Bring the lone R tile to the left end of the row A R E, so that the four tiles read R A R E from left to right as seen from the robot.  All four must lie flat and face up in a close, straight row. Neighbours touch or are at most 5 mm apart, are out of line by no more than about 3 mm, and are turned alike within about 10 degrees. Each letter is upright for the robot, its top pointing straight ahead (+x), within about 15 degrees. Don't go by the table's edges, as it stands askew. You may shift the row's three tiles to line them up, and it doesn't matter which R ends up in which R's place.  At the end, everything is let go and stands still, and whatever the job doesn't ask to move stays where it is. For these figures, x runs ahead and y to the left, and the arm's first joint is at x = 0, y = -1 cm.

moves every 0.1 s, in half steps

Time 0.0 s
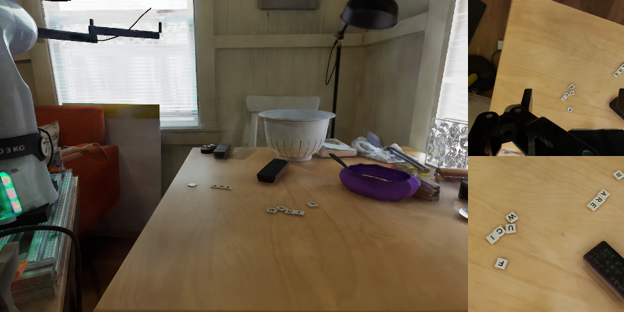C516 R479474372505600497471504596088e356408372

R503516515500494500482
R504532529500488500482
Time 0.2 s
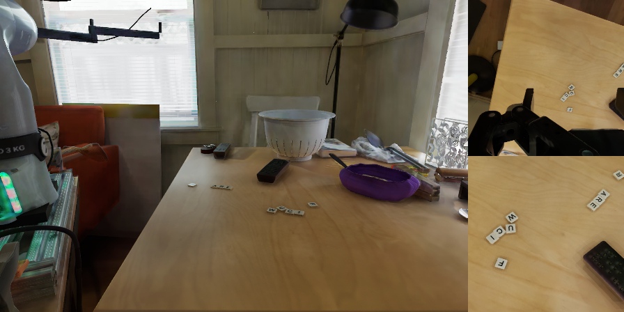C516 R479475372504600497471504595080e356408372

R511568561502474501485
R521598588502464501500
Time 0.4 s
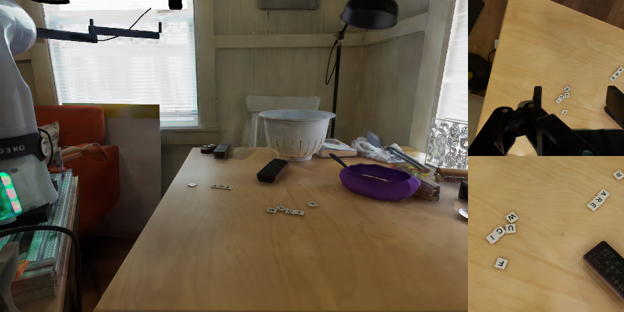C516 R480479376504600497465504594069e357408371

R524622606502458501500
R524634616502456501500
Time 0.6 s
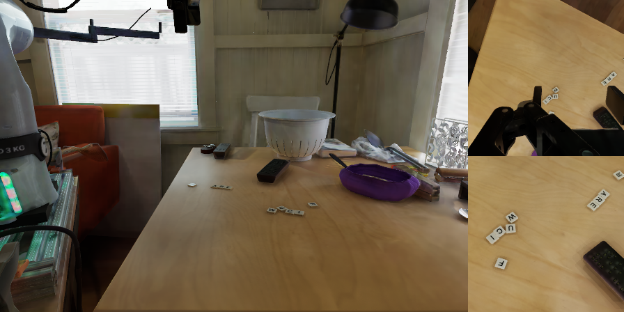C516 R481488384504600497456504590070e360407370

R524636616503456503500
R523636613503456503500
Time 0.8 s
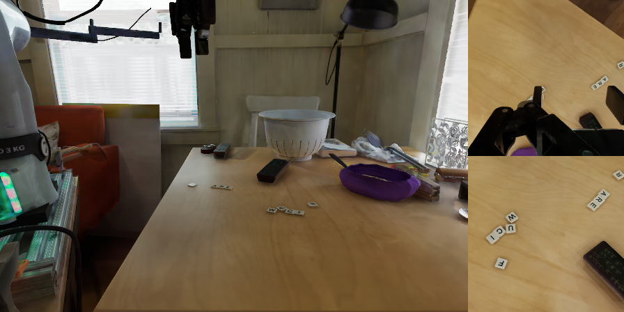C516 R482499393503600498446504584070e366405370

R525636611503456503500
R526638610503456503500
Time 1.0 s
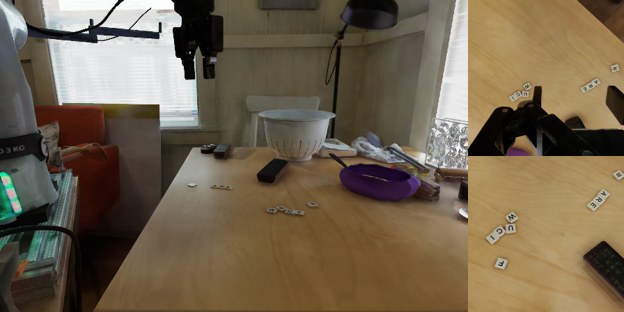C516 R484508401503600498437503578070e373402371

R526640607503456503500
R527642605503456503500
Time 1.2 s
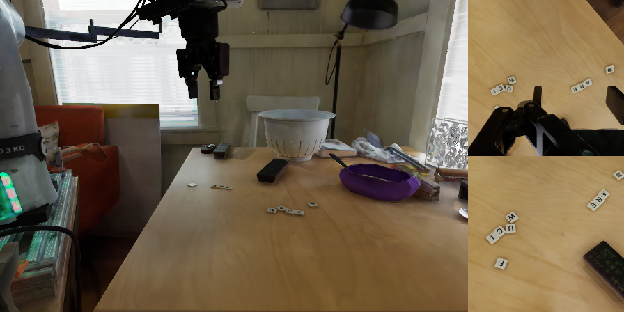C516 R485519409503600499429502570070e382400374

R527646603502456504500
R528650598500456503500
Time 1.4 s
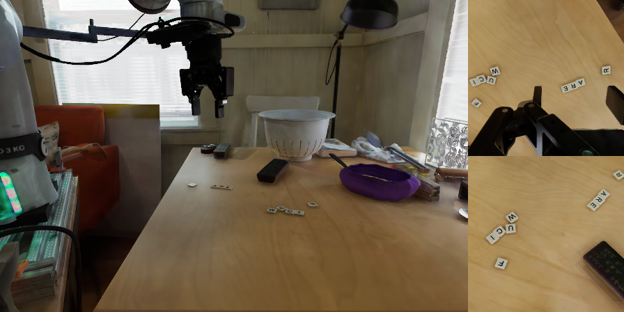C516 R486529416502600500422502562070e392399379

R529654594500456503500
R531656591500456503500
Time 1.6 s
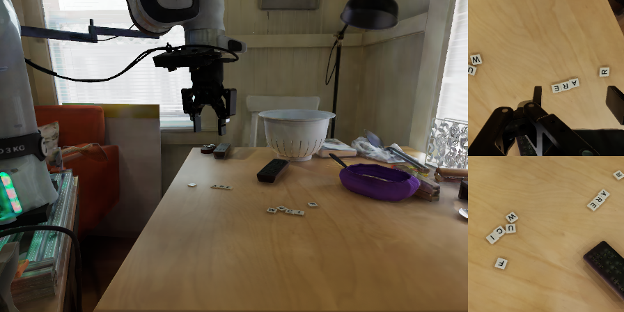C516 R486540423501600500415501553070e403399386

R533652579499458504500
R533648569497458503500
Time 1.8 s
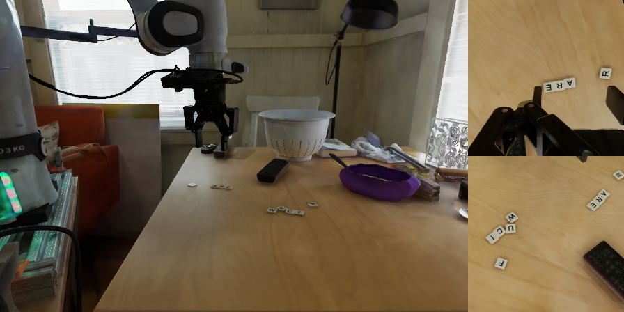C516 R486551428500600500410500544070e414401394

R532632552499464502500
R529616540500470500500
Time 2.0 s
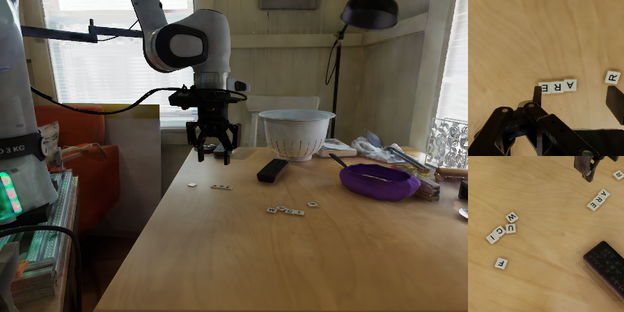C516 R487560432499600499406499535070e422405401

R525582526500480500500
R524554515501490498500
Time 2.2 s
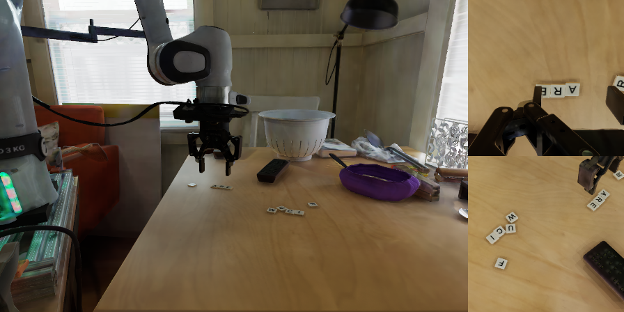C516 R488567433498600498405499531070e428409405

R524526509504494498500
R521508507
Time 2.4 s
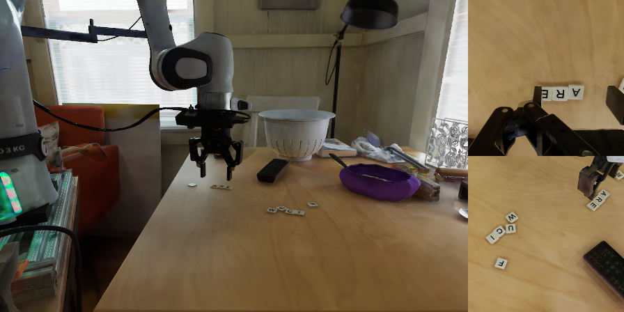C516 R488570434498600498404499530070e431411407

R518498507
R516496506
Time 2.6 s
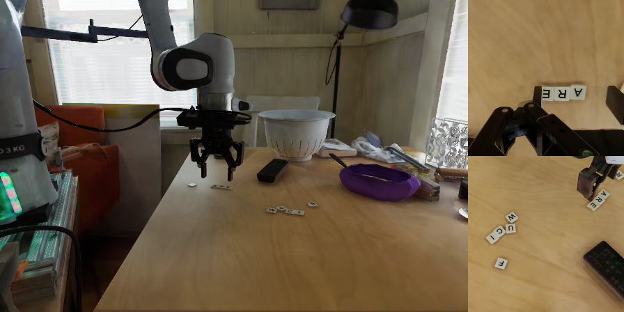C516 R489570434498600499404499529070e431411407

R513496506
R513496506
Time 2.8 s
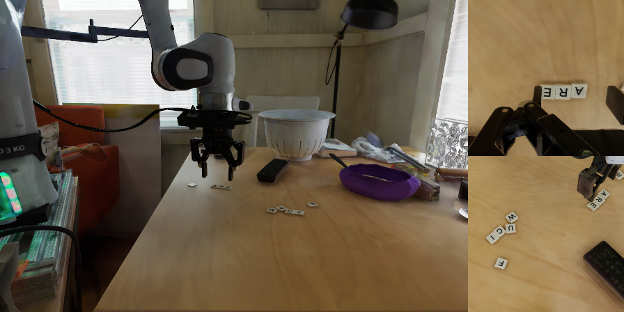C516 R489570434499600499404499529070e431411407

R510496503
R506498502
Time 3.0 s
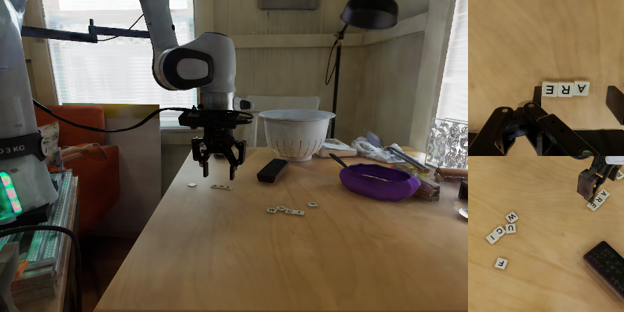C516 R490569434499600500404499529070e431411406

hold
hold
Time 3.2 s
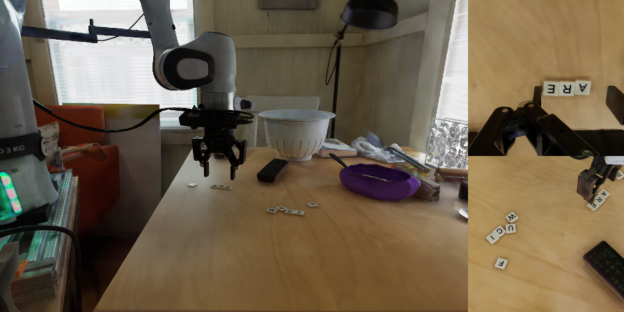C516 R490569434499600500404499529070e431411406

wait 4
R504512501
R506520502
R507526504
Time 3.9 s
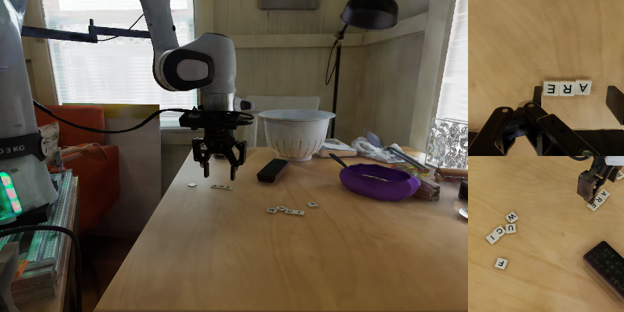C516 R490570434499600501404499529070e432412407

R509526505
R509526505
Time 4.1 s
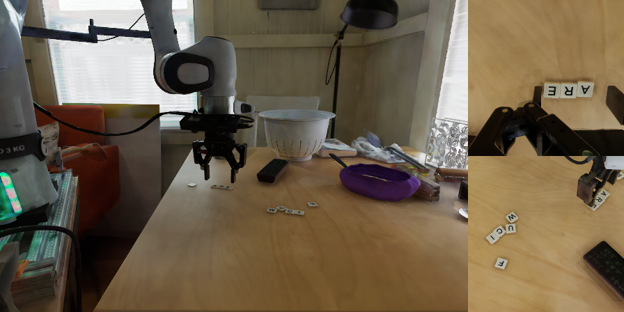C516 R491572435499600500404499529070e434413408

R507524504
R506524502
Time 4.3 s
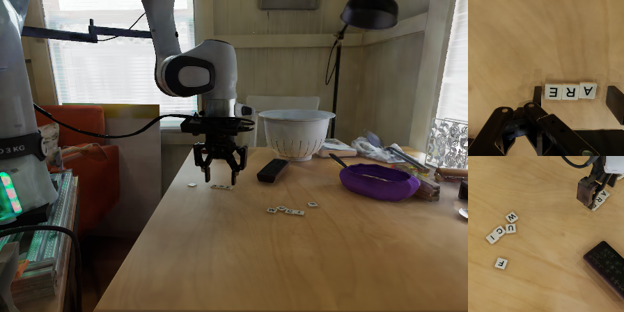C516 R491574435499600500404499529070e435414408

R506524502
R504518501
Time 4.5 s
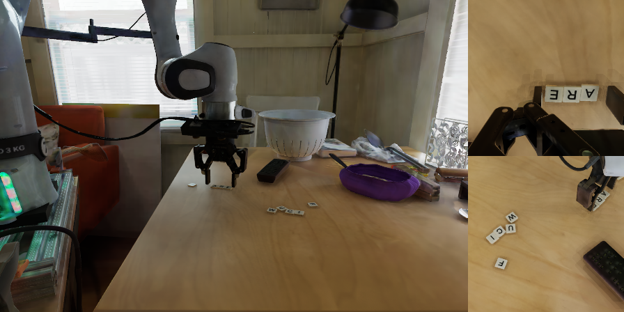C516 R491575435499600500404499529070e436415409

R504512501
R504506501
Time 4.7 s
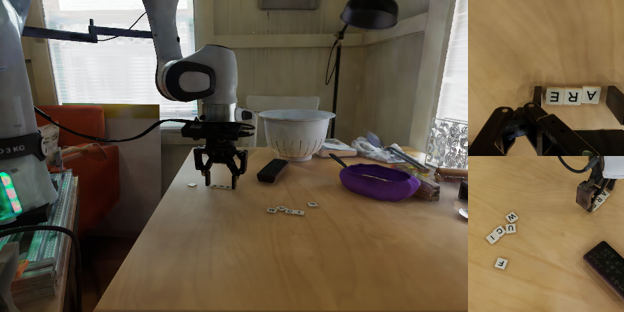C516 R491576435499600500404499529070e437415409

R504502501
R504500501
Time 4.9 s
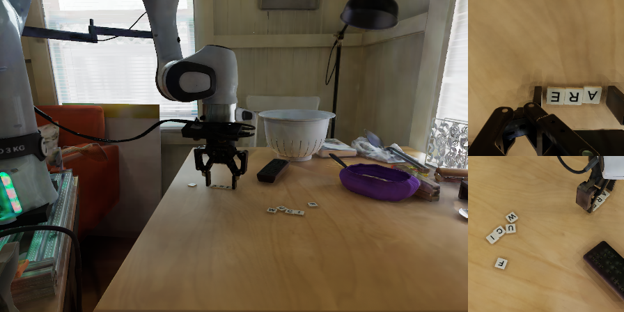C516 R491576435499600500404499529070e437415409

hold
hold
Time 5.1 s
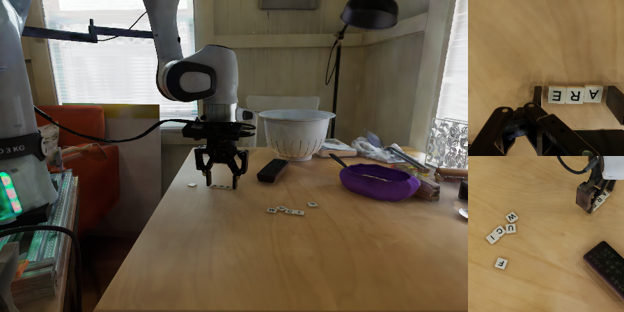C516 R492576435500600500404499529070e437415409

hold
hold
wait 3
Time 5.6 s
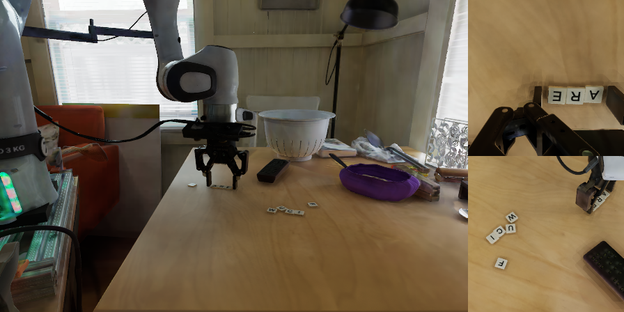C516 R492576435499600500404499529070e437416409

R500498500499500502484
R500498500499500502484
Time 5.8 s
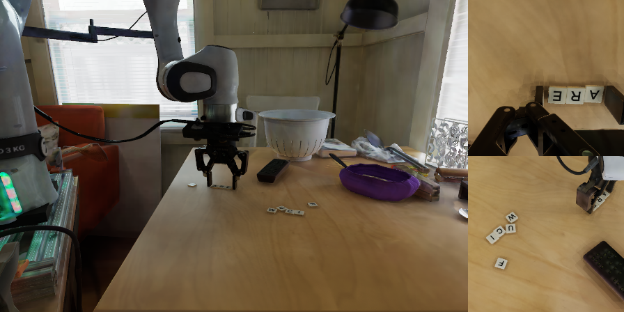C516 R492576435500600500404499529062e437416409

R498498499499500502487
hold
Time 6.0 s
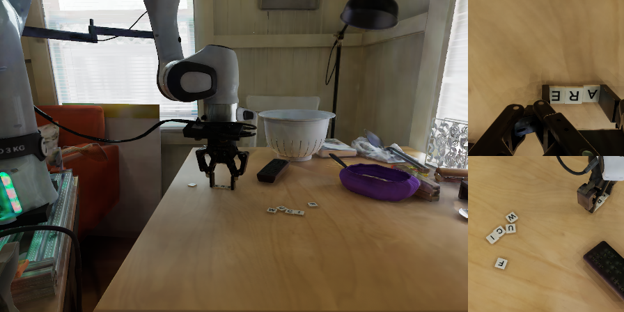C516 R492576435500600501404500529055e437416409

R496498499499508502500
R497496500499514502500
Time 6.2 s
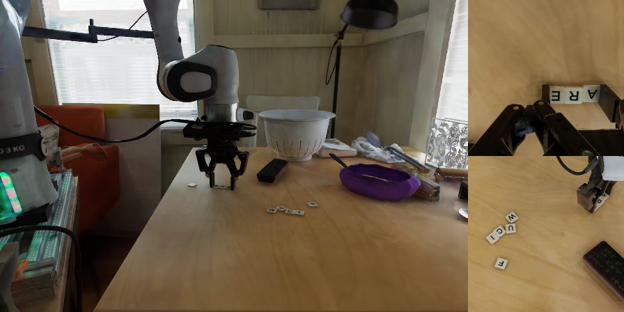C516 R492576435500600501404499529055e437416409

R497494503499528502500
R498494506499540502500
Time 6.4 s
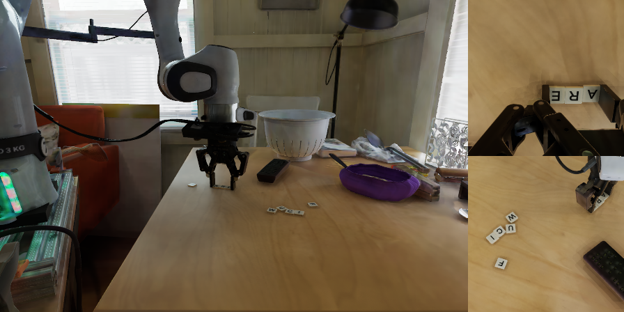C516 R492576435500600501406499535055e437416410

R499496507497548500500
R500496510497552500500
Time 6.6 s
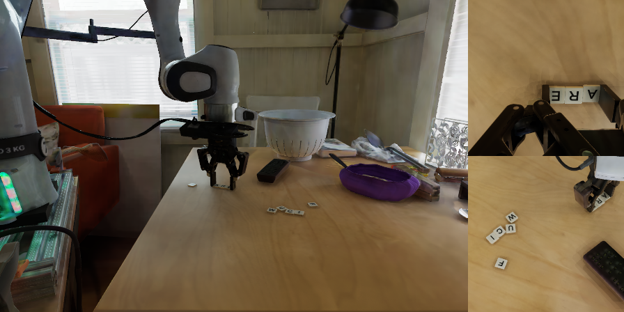C516 R492576436500600501411499545055e437416410

R501496508497552500500
R501498508499552502500
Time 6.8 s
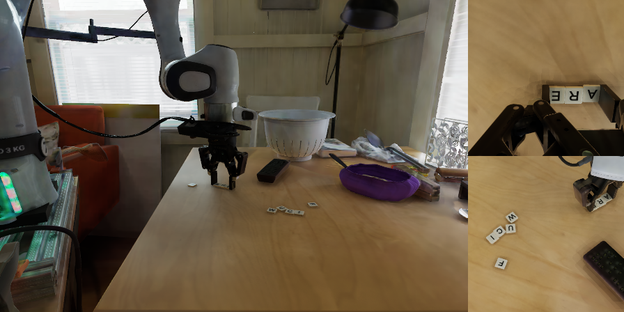C516 R492576436500600501417499556055e436416411

R503498505499552502500
R503500505497554503500
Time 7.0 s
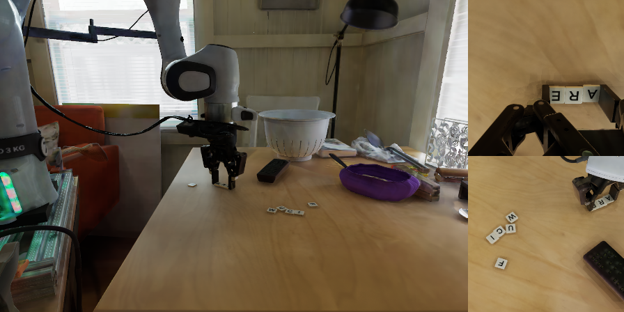C516 R493575437500600502424499565055e436416412

R505500504496554502500
R505500507496554502500
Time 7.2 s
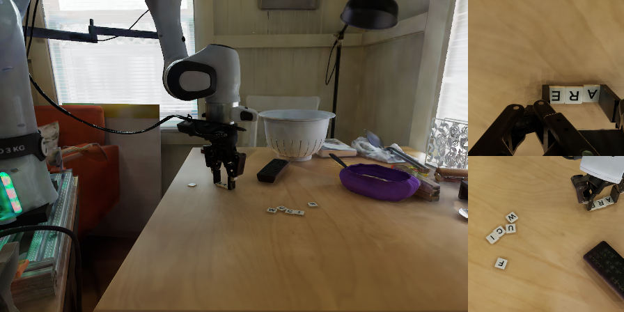C516 R493575437500600501433499574055e435416413

R505500507497554500500
R505500507497554500500
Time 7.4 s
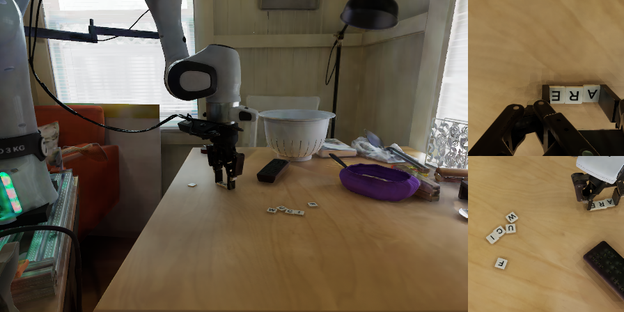C516 R494575438500600501443499582055e435416414

R503500503499540502500
R502500501499524502500
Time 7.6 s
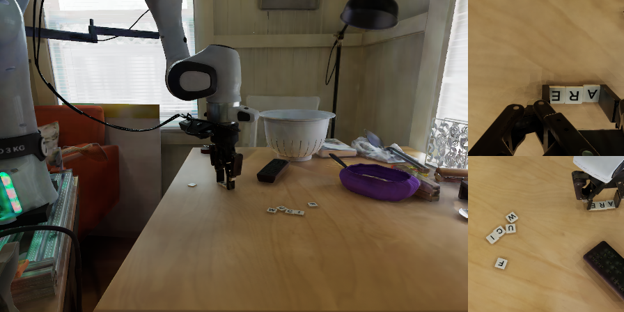C516 R494576438500600501450499587055e435416415

R500500500499514502500
R498498499496510502500
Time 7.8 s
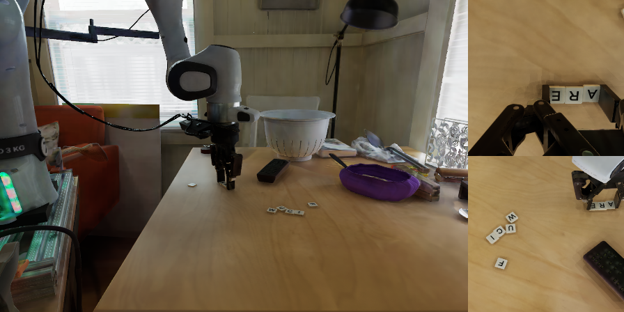C516 R494576438500600501452499588055e435416415

R498498499496508502500
R498498499497506500500
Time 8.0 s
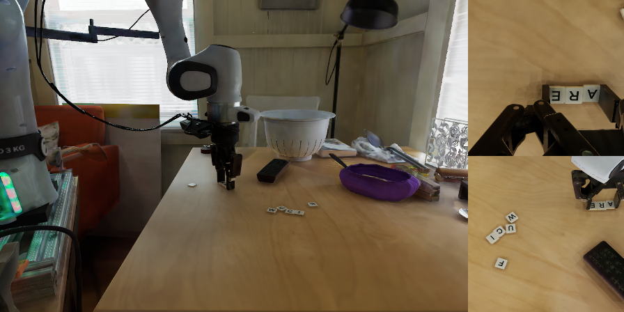C516 R494575438500600501454499589055e434416416

hold
hold
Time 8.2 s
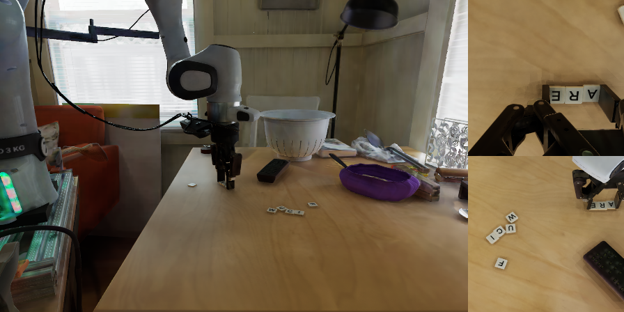C516 R494575438500600501455499589055e434416416

hold
hold
